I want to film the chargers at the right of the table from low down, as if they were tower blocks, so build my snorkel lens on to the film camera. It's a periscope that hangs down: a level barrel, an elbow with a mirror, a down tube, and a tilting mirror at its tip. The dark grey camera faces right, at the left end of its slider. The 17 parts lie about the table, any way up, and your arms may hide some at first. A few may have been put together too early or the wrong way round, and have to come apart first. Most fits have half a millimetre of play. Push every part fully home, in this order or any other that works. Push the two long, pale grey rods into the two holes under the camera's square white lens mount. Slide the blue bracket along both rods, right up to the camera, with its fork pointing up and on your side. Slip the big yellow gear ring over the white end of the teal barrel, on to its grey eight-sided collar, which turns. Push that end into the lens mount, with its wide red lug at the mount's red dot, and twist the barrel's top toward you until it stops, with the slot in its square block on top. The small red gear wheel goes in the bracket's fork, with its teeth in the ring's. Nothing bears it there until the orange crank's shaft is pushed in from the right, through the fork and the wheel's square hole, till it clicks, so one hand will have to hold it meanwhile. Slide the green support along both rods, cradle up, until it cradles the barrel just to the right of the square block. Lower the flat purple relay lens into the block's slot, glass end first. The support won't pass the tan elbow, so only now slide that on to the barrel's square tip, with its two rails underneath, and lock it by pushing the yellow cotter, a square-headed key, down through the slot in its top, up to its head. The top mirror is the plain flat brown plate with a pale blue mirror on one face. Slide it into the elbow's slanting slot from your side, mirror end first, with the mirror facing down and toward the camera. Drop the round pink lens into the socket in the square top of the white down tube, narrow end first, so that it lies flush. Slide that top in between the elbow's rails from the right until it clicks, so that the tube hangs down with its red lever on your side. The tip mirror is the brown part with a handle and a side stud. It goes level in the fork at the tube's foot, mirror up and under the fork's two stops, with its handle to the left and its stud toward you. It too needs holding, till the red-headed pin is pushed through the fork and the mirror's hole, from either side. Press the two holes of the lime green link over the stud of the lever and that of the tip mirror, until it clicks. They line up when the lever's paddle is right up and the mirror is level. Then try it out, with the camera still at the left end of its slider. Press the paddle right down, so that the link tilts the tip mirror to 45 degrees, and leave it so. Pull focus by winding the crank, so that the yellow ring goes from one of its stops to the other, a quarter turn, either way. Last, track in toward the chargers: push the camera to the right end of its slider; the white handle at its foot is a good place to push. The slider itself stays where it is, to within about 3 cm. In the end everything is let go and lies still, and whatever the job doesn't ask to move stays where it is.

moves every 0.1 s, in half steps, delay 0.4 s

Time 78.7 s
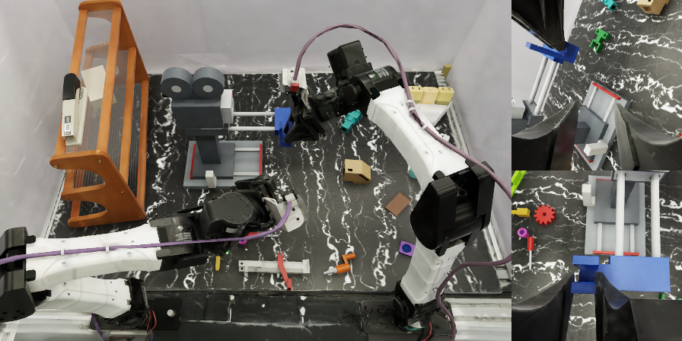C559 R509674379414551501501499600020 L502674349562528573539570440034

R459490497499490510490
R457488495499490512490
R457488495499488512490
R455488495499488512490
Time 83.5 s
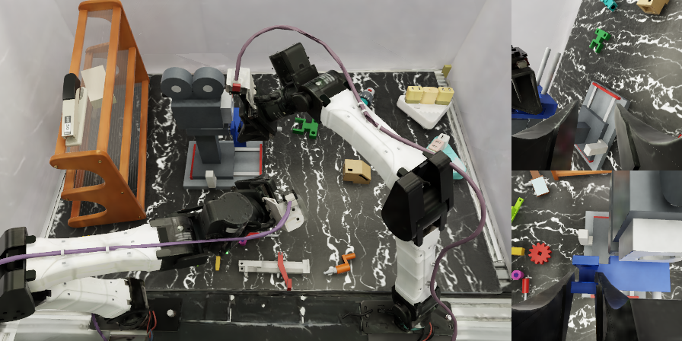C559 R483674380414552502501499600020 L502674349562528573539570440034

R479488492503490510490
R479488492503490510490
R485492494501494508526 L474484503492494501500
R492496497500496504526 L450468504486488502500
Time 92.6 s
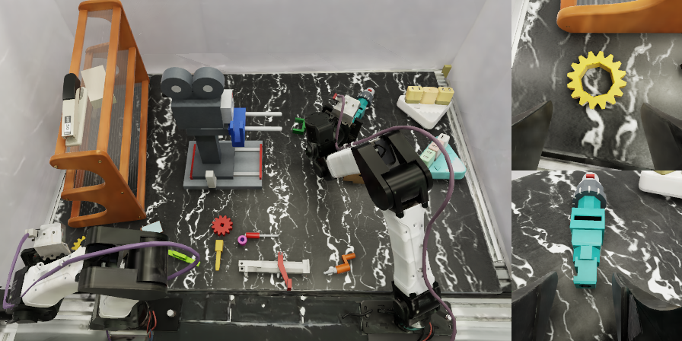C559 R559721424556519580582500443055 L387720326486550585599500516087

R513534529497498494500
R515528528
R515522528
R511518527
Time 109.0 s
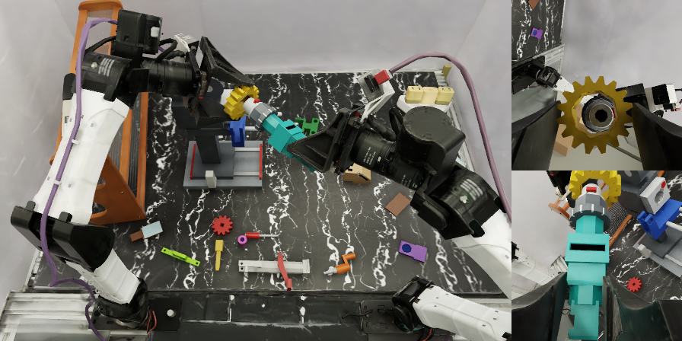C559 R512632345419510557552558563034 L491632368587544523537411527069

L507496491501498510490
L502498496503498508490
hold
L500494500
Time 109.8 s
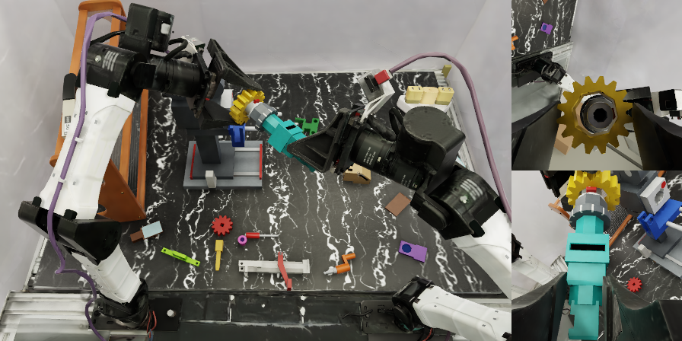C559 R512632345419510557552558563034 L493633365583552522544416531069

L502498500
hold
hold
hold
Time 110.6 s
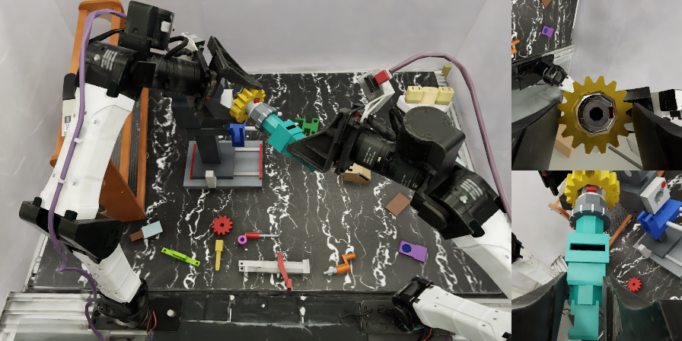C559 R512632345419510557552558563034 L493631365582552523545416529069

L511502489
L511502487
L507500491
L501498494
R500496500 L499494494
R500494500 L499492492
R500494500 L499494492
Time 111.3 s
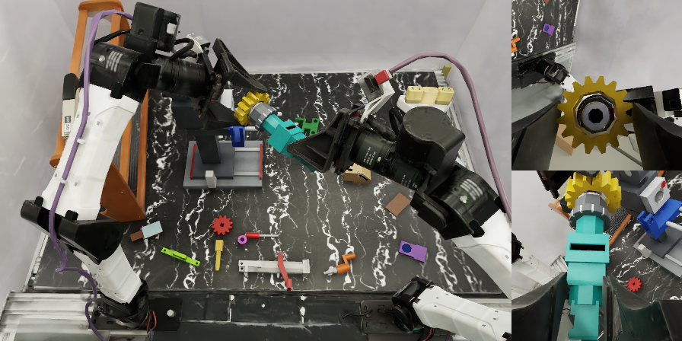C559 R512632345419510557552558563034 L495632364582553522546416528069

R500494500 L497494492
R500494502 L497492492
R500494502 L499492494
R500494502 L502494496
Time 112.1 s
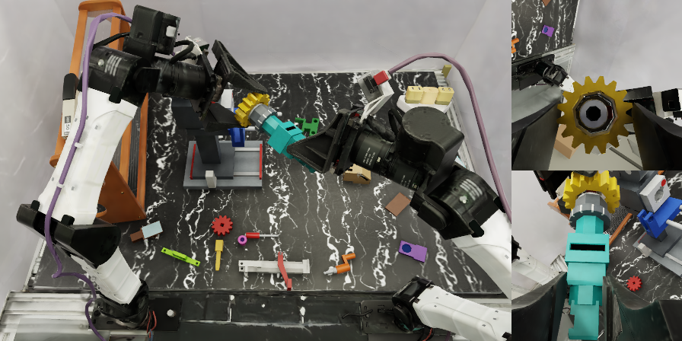C559 R512633345419511557552558563034 L495632363582552524546416529069

R500496502
R500496502
R500496502
hold
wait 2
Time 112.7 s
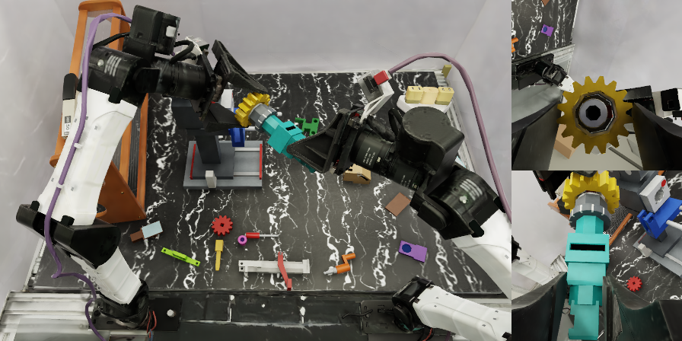C559 R512633345418511557552558563034 L495632363582552524545416529069

L498502500500502498490
L496504500
L496504500
L496500500
L496498500
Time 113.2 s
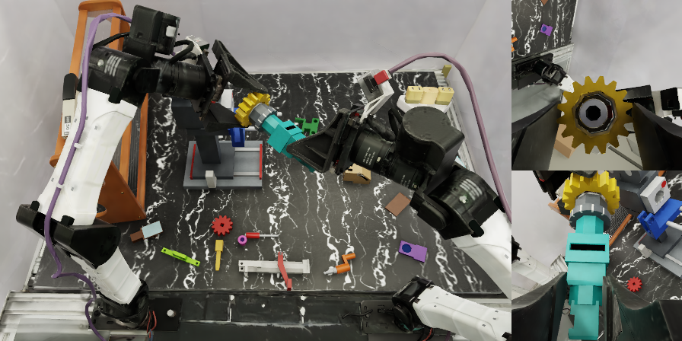C559 R512633345418511557552558563034 L495632363582552523545416529069

R502496498 L494498501
R502498498 L494498501
R500498498 L494500501
L496502500
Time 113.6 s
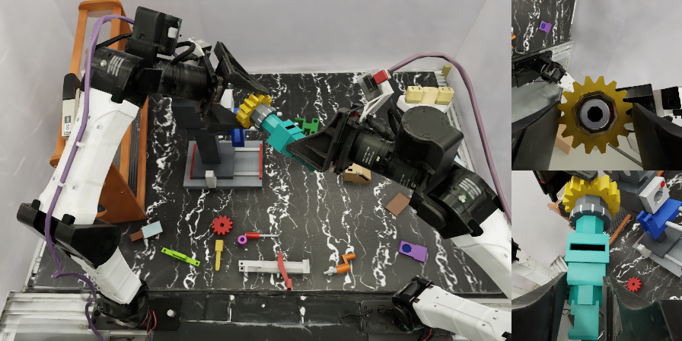C559 R512633345419511557552558563034 L496632363583551521545415530069

hold
hold
hold
hold
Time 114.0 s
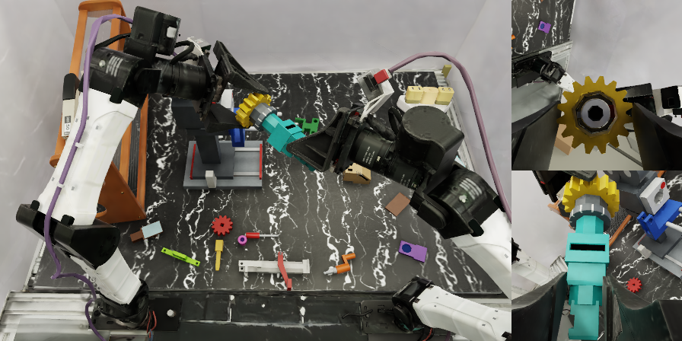C559 R512632345419510557552558563034 L496632363583551522544415529069

L502502498
L507502493500504500490
L509502493
L511504491
L511504491
L513504490498506500490
L517502486498502500490
L520502482498500500490
L518502482
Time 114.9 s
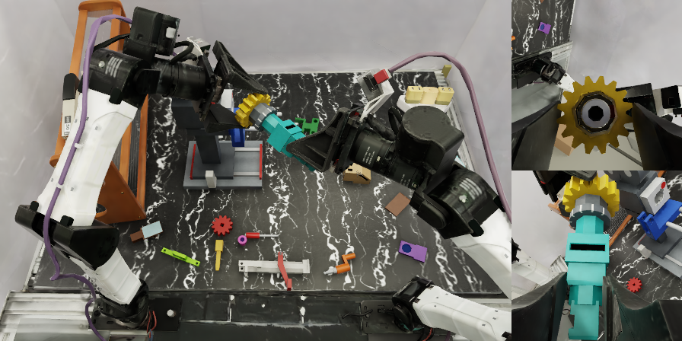C559 R512632345419511557552558563034 L495632363583551522544415528069

L516502482
L515500486
L515500488
L513500490
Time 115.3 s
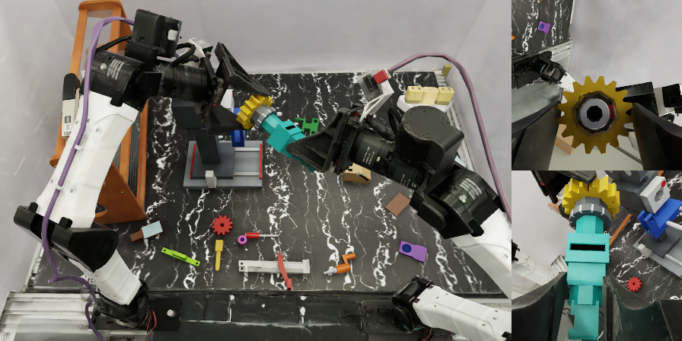C559 R512633345418511557552558563034 L497632361584550522544415527069

L509500493
L509500495
L508500495
L508500495
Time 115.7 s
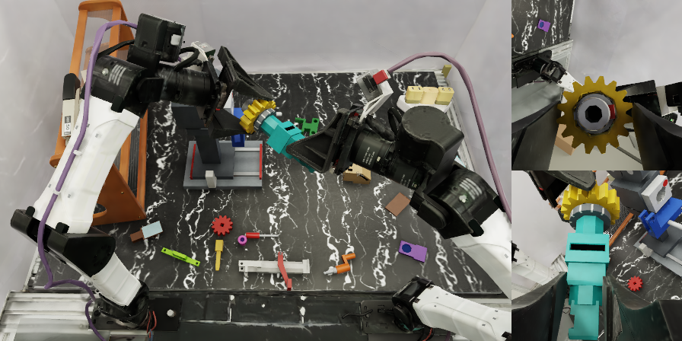C559 R512633345418511556551558563034 L498632360584550522544415527069

L508500497
L506500497
L504500498
L504500496
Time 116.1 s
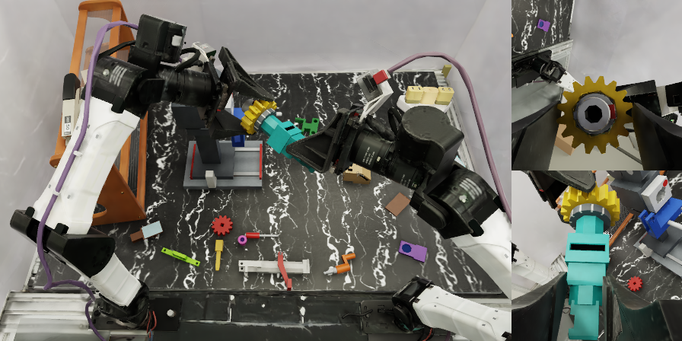C559 R512632345418511556551558563034 L498632359584550522544415528069

L504498496
L504498496
L502500496
L502500496
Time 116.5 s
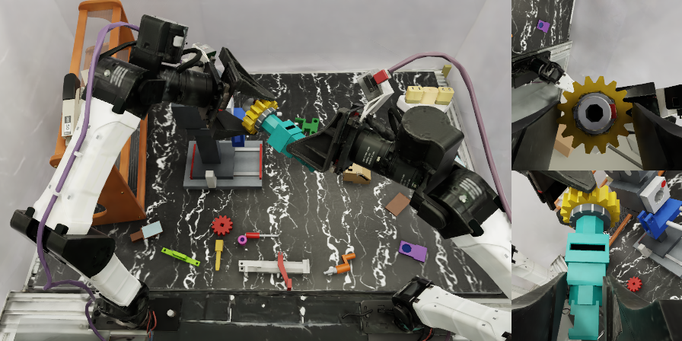C559 R512632345419511557552558563034 L498633359583551523544415529069

L502500496
L502500496
L502500496
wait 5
R497512512500496502490
R497526527
R495556527490494503490
R491584523482494502490
R490602519476496499490 L501498492498506498490
R478620519468490498490 L503494488496506496490
R466638522461482494490 L505488487495508494490
R464642524459480493490 L507484487495508491490
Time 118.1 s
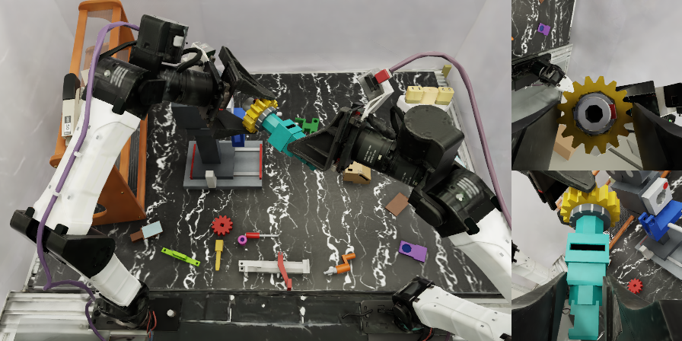C559 R512633346417508555548559565034 L498633360582552525545415529069

R456620521465470492490 L511478487495510489490
R449604516469458491490 L518472480496512484490
R457600511470464487490 L525468471494516481520
R464594498472470485490 L533464458493522477520
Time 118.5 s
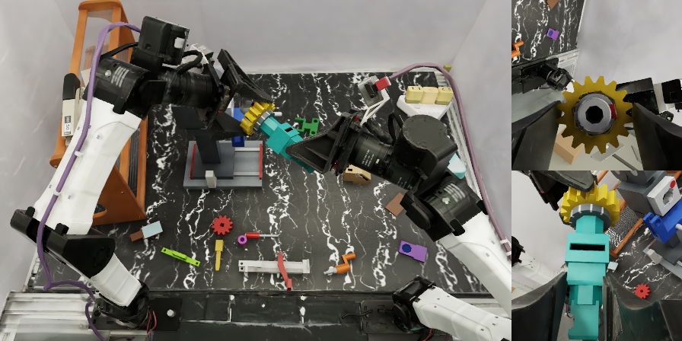C559 R511637348414502552541563566034 L497636361579555527548417529069

R472586487472478485490 L537458456493524475519
R483576478472484485490 L517462488500510480500
R490552469481486490490 L484466518505496489500
R493552471481486490490 L472460519505494489500
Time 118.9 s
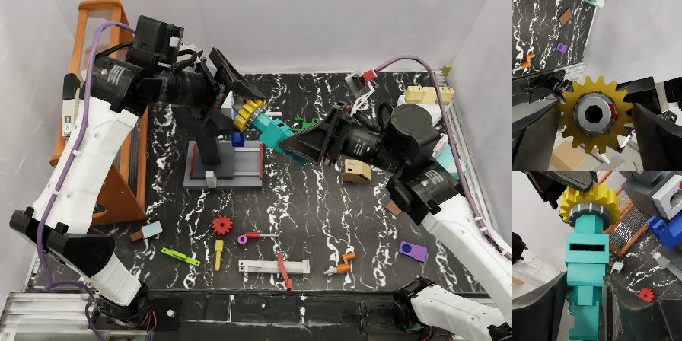C559 R507641353410500543533566568034 L495638363576558530550419531078

R493550473483488490490 L447446516505494489500
R495546476483490490490 L424432519509494489500
R498530484487494493490 L432444524509492495500
R504504502 L459480509517500506478
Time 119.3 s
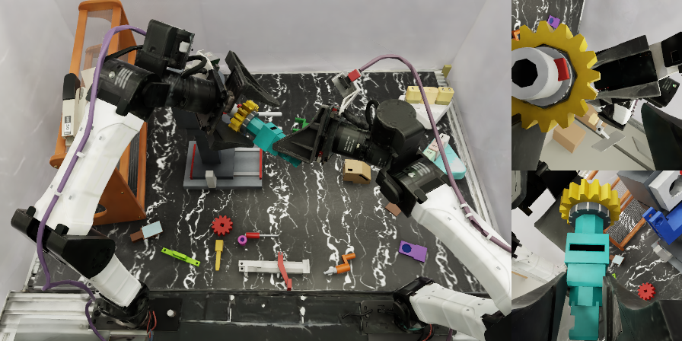C559 R505646355408504540532568566034 L498636357581555519549418530089

R506492513504506502490 L487514495522508516478
R506488515506506501490 L497526490531514521484
R506488513506506501490 L495524491541514524500
R503488512506504501490 L487522495547512525500
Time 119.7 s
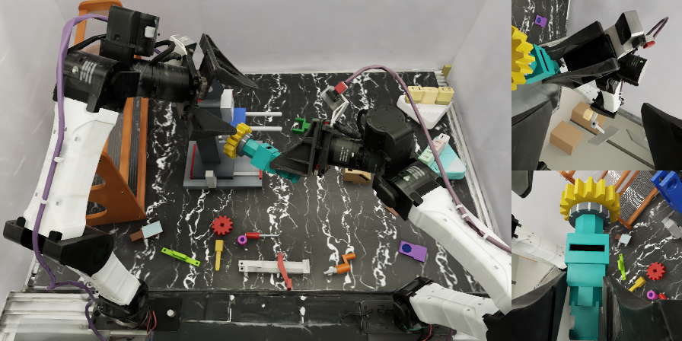C559 R503653349406513532530573561034 L490625356585548523542413525085

R503488512506504501490 L483520496551510526500
R503488510506504501490 L482520500551510526500
R501490510504504502490 L482524504551508526500
R501488508 L481528510550508529500
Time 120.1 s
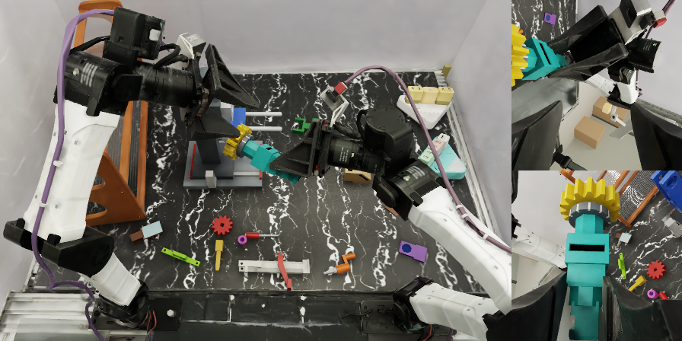C559 R503654349406513531530573561034 L492626352585549519548413511067

R501488506 L481528514547508527500
R500490504 L483520524539502522500
R498490502 L483520526539502522500
R498492500 L483522524541504524500
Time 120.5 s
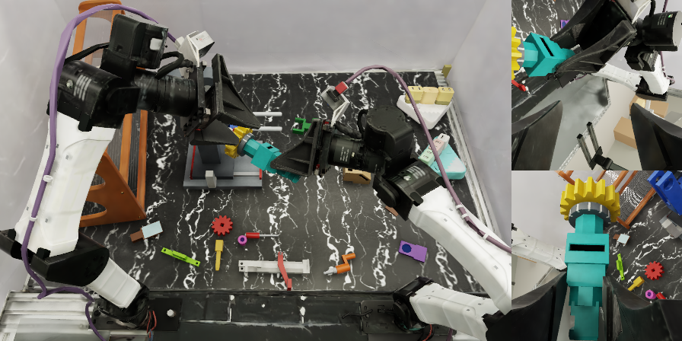C559 R504654350406513532531572561034 L492626346584551521554417485067

R498494500 L483520524534502520500
L483518524539504522500
L481518526541504524500
L485516528534500520500
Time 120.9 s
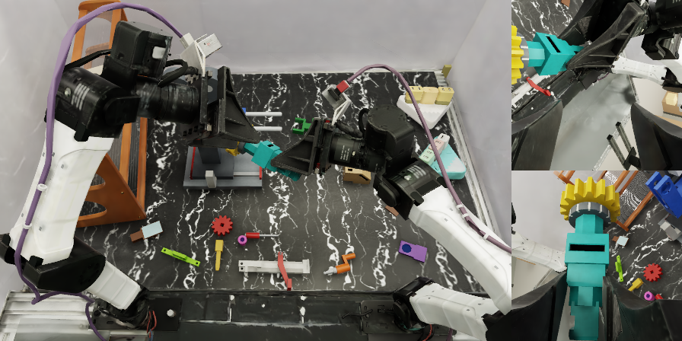C559 R504653351407512534532572562034 L492629343581553523558428463067

L483514532524496515500
L482510536515490510500
L484510536509486507500
L484508536507486507500
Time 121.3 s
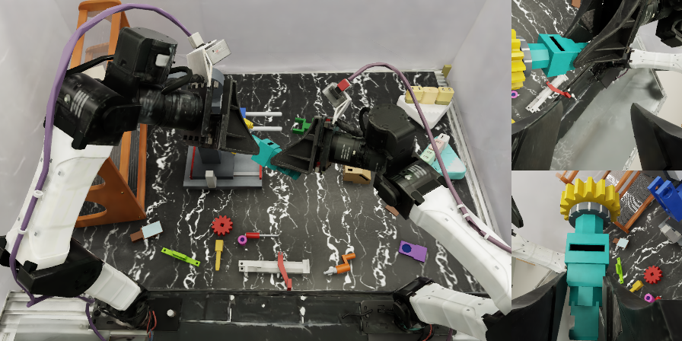C559 R504652351407511534531572562034 L492630341580555525559439447067

L486508536507486505500
L489502531507488505500
L493502525504490504500
L496500519502494502500
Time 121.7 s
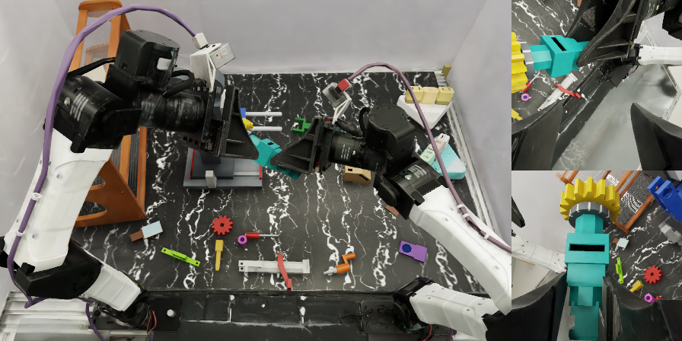C559 R504652351407511534531572562034 L491631341579556526559444442067

L500498514
L503496508
L504496504
L504494500
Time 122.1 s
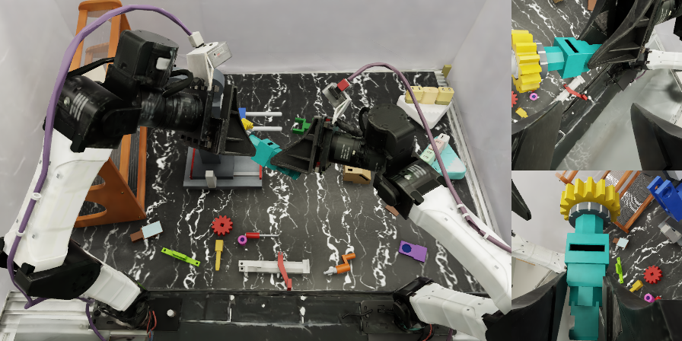C559 R504652351407512534531572562034 L490632344576558530563447443067

L502494496
L502494496
L502498496
hold
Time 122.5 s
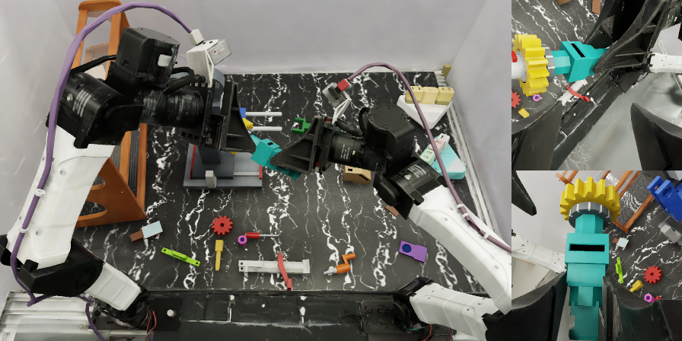C559 R504652351407512534531572562034 L490633345575558531564447444067

hold
hold
L501504494513508505500
L501508490523516511500
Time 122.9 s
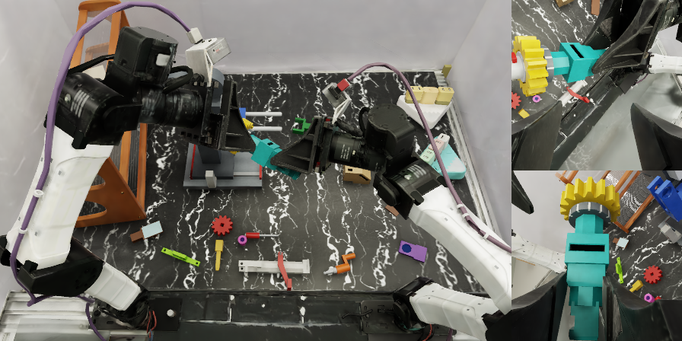C559 R504652351407512534531572562034 L490632345575557532564447444067

L499510490534522518500
L497514488541524524500
L491514491545524525500
L487514491547524525500
L487516495547524527500
L488516499545524527500
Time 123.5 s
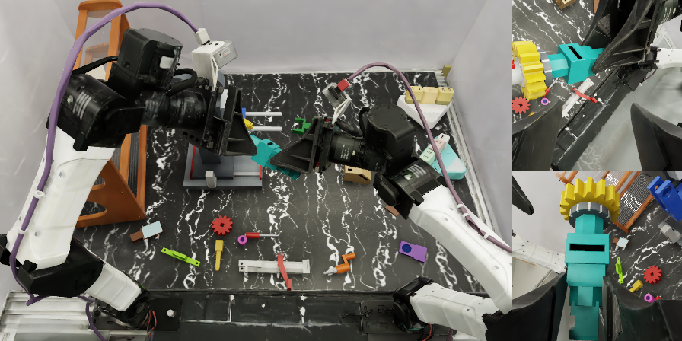C559 R504652351407512534531572562034 L491632345575558531561456435067

L492516503546524529500
L491520505544524529500
L490520503544526531500
L490518503544526531500
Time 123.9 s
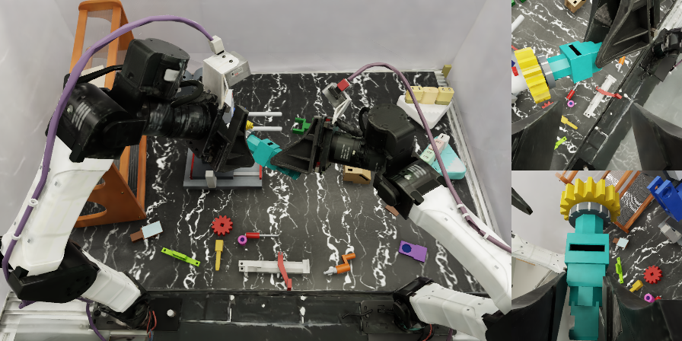C559 R504652351407512534531572562034 L490634342573559533555477420067

L490514503546526529500
L490514503544526531500
L491514505544526531500
L493512507544526531500
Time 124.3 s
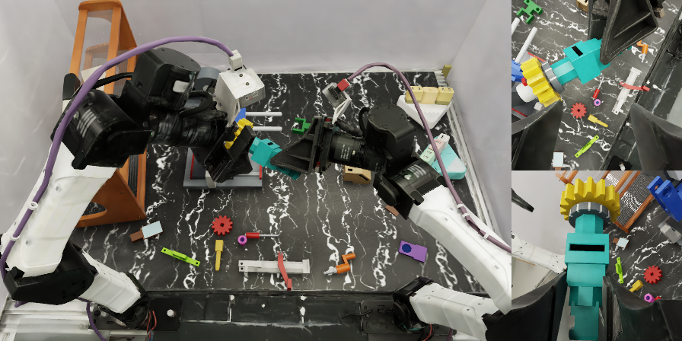C559 R504652351407512534531572562034 L490635342571561535546498411067

L493514507542526532500
L493514507542526532500
L495512507542526532500
L496512504542526532500
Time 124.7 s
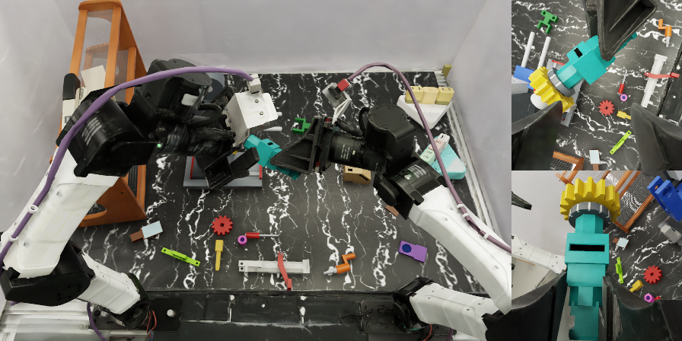C559 R504652351407512534531572562034 L491637342568563538529524407067

L499512506540526534500
L499512506540526534500
L501512508540526534500
L503518508538526536500
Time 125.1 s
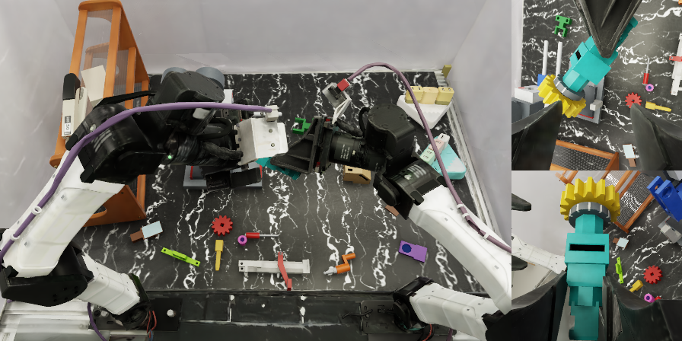C559 R504652351407512534531572562034 L491638342564566539513541410067

L505518506538526536500
L507518505536526536500
L509520505537528538500
L511522507537528538500
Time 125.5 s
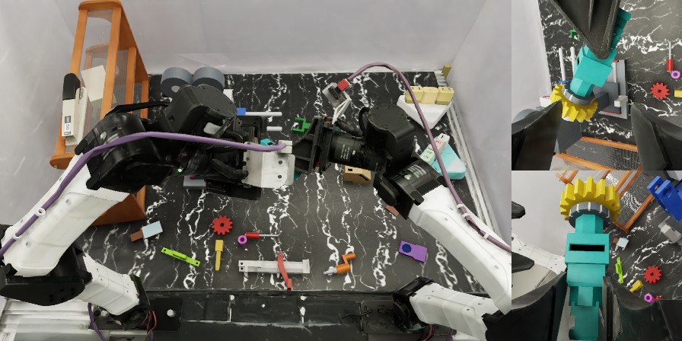C559 R504652351407512534531572562034 L493639342561567542490559420067

L512530513526518531500
L510534519517510522500
L509532523510502513500
L506530521505498509500
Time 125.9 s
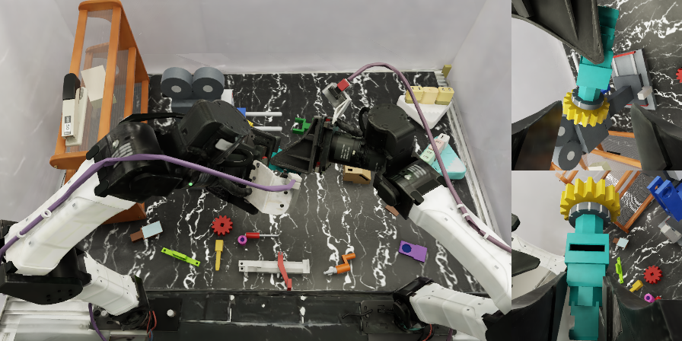C559 R504652351407512534531572562034 L495640341558569544469569434067

L504526520505496506500
L502526522502496504500
L502528522503494506500
L500522518500496504500
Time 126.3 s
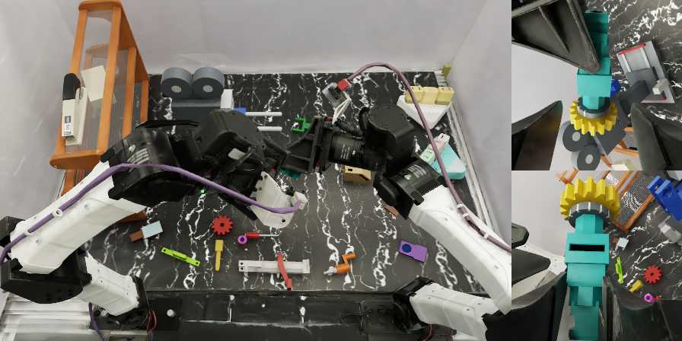C559 R504652351407512534531572562034 L497643342555570545458570443067

L499516512
L497518510
L495520507499496506500
L496522504499496506500
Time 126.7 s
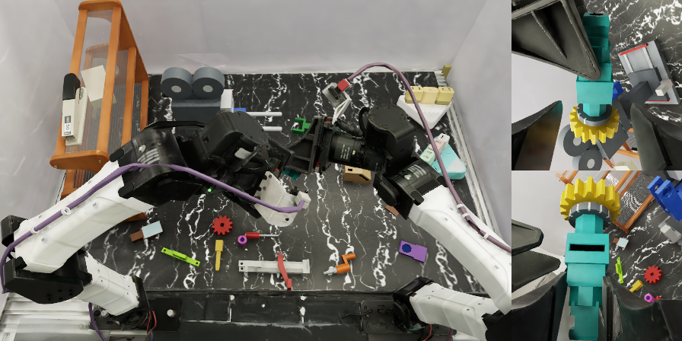C559 R504652351407512534531572562034 L498645344555570546457571444067

L496522504499496506500
L496518504498496504500
L496510504
L496502504
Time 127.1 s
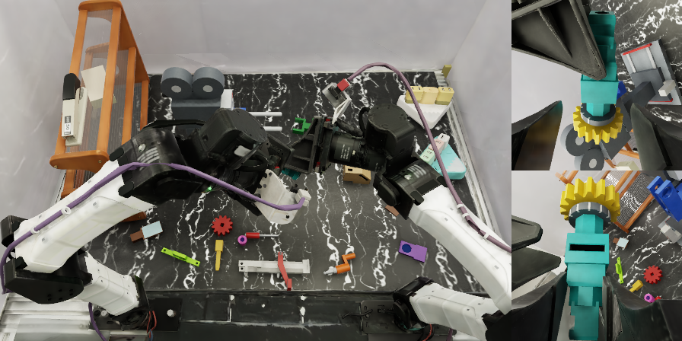C559 R504652351407512534531572562034 L498644345555569547458572444067

L496500502
hold
hold
hold
